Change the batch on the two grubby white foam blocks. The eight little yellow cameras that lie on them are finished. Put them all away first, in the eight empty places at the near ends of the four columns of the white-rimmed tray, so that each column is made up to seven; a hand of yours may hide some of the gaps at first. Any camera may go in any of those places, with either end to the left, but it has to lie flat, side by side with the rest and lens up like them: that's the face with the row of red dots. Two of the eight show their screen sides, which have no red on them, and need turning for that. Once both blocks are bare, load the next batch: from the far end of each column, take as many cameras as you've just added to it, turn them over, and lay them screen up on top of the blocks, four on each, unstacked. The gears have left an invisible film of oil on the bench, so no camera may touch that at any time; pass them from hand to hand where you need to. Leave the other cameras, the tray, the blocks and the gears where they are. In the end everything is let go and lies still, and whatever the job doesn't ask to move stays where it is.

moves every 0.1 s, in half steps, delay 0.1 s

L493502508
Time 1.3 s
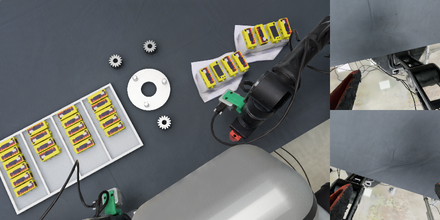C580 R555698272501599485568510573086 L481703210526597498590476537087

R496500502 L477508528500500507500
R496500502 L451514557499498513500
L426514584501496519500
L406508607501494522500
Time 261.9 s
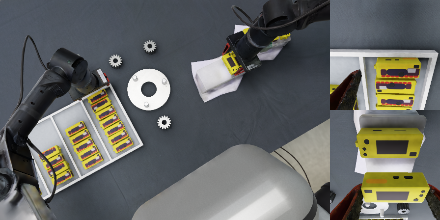C580 R547704319477596488545500411060 L446720301500600500587500549086

R503522499 L503520499
R501522498 L499522502
R501524498 L499522502
R499524497 L502522501
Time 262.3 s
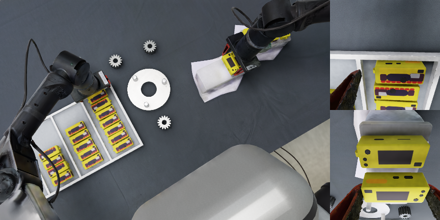C580 R548708319477597488545500411060 L446723300499600500587501550086

R499524497 L502522501
R499516497 L502514501501498498487
R501508498 L502506501500498500487
R501504498 L499500502500500500492
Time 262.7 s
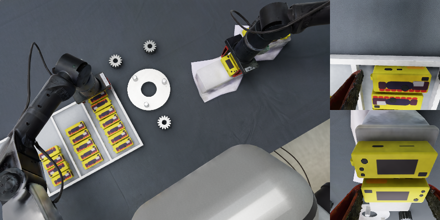C580 R548711319477597488545500411060 L447727300500600500587500550078

hold
hold
hold
hold
hold
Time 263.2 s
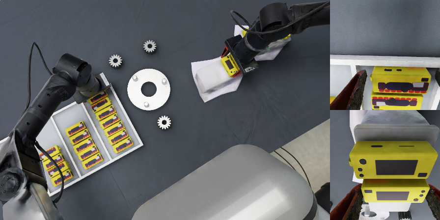C580 R548711319477596488545500411060 L447727300500600500586500550074

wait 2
R500504500 L499502502
R500506500 L499506502
R500504500500500500514 L502504501500500500473
R500502500500500500513 L504504500501500498473
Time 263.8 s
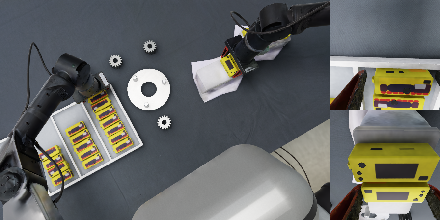C580 R548712319476596488545500411061 L446727300499600500586501550069

R498500499500500500510 L505502499501500498484
L505504499500500500488
L503504499500500500488
L503504499500500500488
R500492500 L503492499
R500484500 L502480501
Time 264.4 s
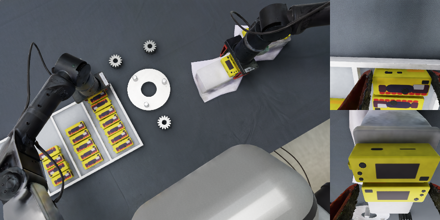C580 R548712319476596488545500411071 L446727300500600500586500550060

R500472500 L498462503
R500464500 L493450508
R491466499498496511500 L494446510503496490490
R485472498498494520500 L503452511505492480490
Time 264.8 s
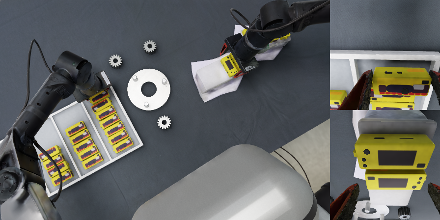C580 R547708319475596487547500412071 L448723300502600499587499550060

R472472496497490529515 L509456508504486470490
R466470494495488532515 L517456507504484465490
R462468494495488532509 L520452509506484466490
R462470499497490533500 L517454510506484466490
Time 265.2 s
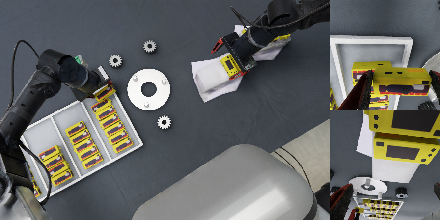C580 R540702317458589482554508416085 L454716301524597502580479557060

R461472496496488535500 L518454508505486464490
R463472497494488534500 L521454508505486464490
R464474495494490531500 L521454508505484464490
R462476494495490532500 L521456508505484464490
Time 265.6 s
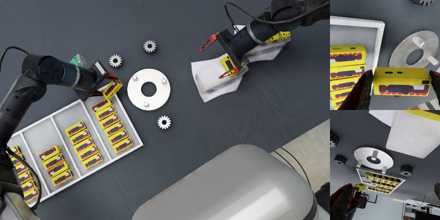C580 R532696316440576475559520422085 L461708303548587508565458563060

R460476493494488534500 L523456504505484464490
R458476492493488533500 L526458503505484464490
R456474493493488533500 L526460503503486463490
R457474491493488533500 L525464501503486463490
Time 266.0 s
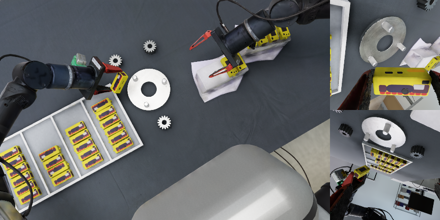C580 R524690315426559467559533427085 L468699305568571518545441566060

R457476491493488533500 L528466500503484463490
R457476491493488533500 L529466498503486463490
R454474492493488533500 L528466500501486462490
R455474490493486533500 L530466501501486462490
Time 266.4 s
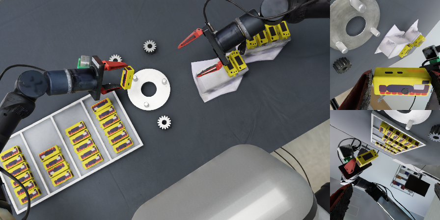C580 R516685314418539458556546431085 L474692306582551527521429568060

R456476488493484533500 L531466499502486460490
R454476487493484533500 L531466499502486460490
R454474487493486533500 L531468499501486462490
R454472487493484533500 L531468499501486462490
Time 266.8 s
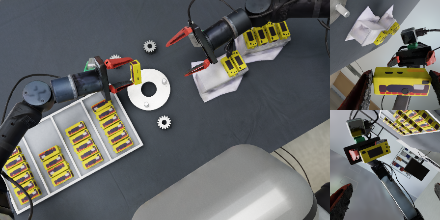C580 R509680313416520450552556435085 L480685307589529535498425566060

R454474487493484533500 L532466500501486462490
R452472486494484534500 L532466500501486462490
R461480487495486529500 L524476498501490466490
R473484491494488527500 L518484497501492470490
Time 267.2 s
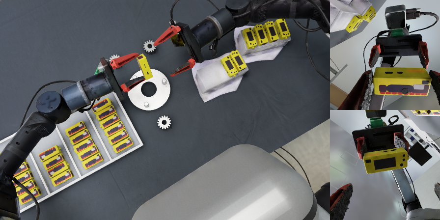C580 R500674311420497440543566439085 L487677308589502546470428562060

R487494495496494514500 L508494498499494481490
R493498496 L506498497498500492490
L503496499
L502494501
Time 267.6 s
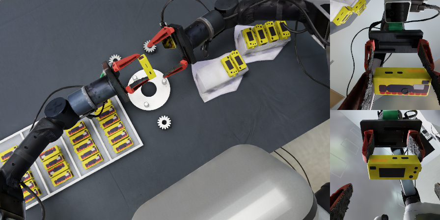C580 R497673310423489437540569439085 L488676308587493549460431561060

L503494499
L503494499
L502496501
L502496501
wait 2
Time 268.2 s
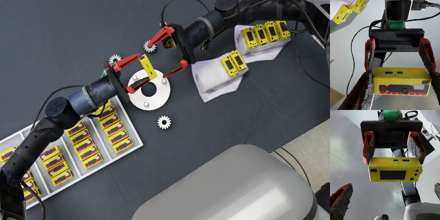C580 R497673310423489437540569439085 L489676308587492548460431561060

hold
R488502493
R465504477499498502500
R458504469
R469502473
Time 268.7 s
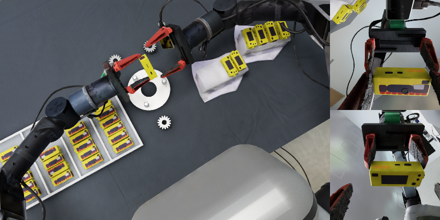C580 R494673309423489438539569439085 L489676308587492548460432561060

R487502486
R496502495
R498502496
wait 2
R499502497498500499461
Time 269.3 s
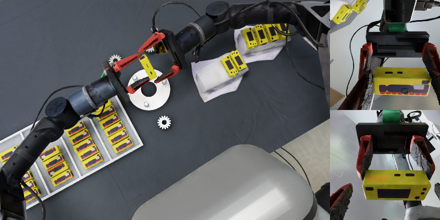C580 R491673306424488437540569439085 L489676308587492548460432561060

R500502500498500499461
R500500500500500500473
R500500500500500500487
R500500500500500500487
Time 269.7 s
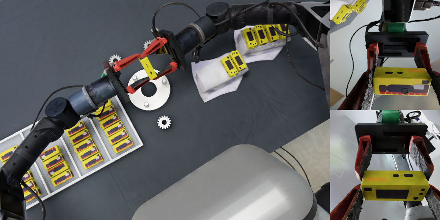C580 R491674306423488437540569439060 L489676308587492548460432561060

R500500500500500500487
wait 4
L498500499500500500527
L498500499500500500527
L498500499500498500520
L497500498500498500505
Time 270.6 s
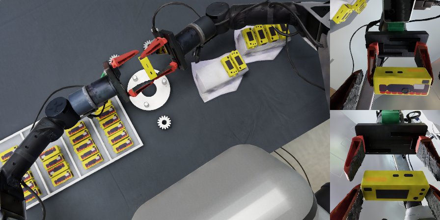C580 R491674306423488437540568439060 L489676308587492548460432561084

R509500505 L490500494
R517498510 L480502491
R525504512502504489490 L474510489498504511500
R531510514502508480490 L473516487499508522500
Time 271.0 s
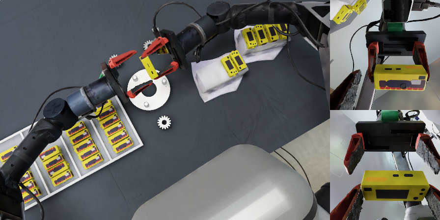C580 R492674306423489437540568439060 L488677307588493548461432562086

R524506511504506486490 L480510495501504519500
R522506510504508486490 L477508500502504517500
R523510509504508481490 L476518498499506522500
R528510504505508480490 L473520498500508528500
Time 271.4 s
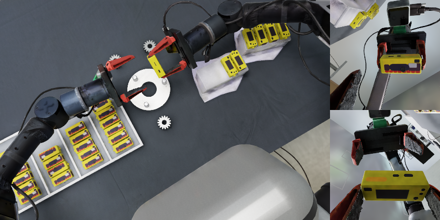C580 R497676307419498441545563437060 L485680304590505543473429565086

R520506509504508486490 L481506501502504517500
R521504508504506486490 L481508501502504517500
R521510508504508481490 L480518495499506522500
R526510508505510480490 L474520497498508527500
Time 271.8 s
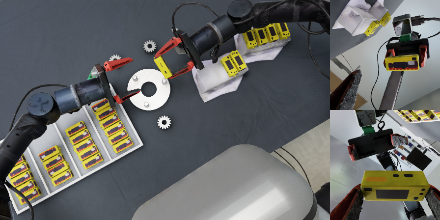C580 R501679308417509445550557435060 L482684303591518539486427567086

R520504509505506487490 L479508500502504517500
R519504507505506487490 L480508502502504517500
R521508508504508481490 L480518498499508522500
R525510505505508480490 L476520498499508525500
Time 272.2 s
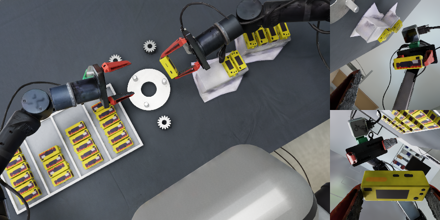C580 R504682309416521449554552433060 L478688302589530534499427568086

R517504510504506489490 L486506501502504517500
R518504508504506489490 L488508500502506517500
R521510508504508481490 L485516498499510522500
R526512508506510478490 L483518497499510525500
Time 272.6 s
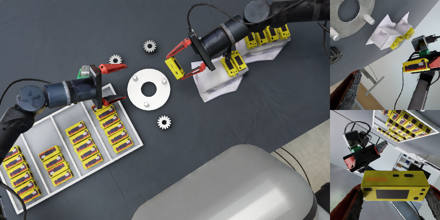C580 R508684309417531453556546431060 L475692301585543530512428569086

R518504508507506488490 L492506502503506515500
R517504507506506490490 L491506499500506516500
R521508508504508481490 L486516496499510522500
R526510508506510478490 L485518498501512526500
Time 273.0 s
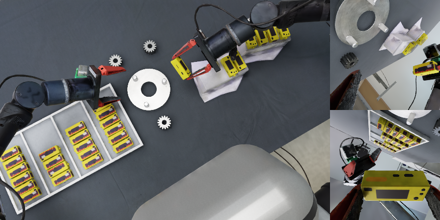C580 R511686310419540457558541429060 L472695300581553526523431569086

R517502507506506490490 L492506502501506514500
R517504507504504489490 L492508502500506516500
R521510508504508481490 L485516498499508522500
R527512506506508478490 L482518499499510525500
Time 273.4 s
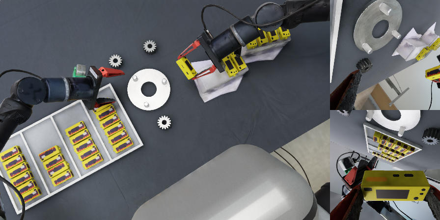C580 R515689311423552463558534426060 L469699299573565520537437568086

R518504506505504487490 L490508501501506514500
R517504507505504487490 L490508501500506516500
R521510508504508481490 L485516498499508522500
R527512506506508478490 L485518498499512525500
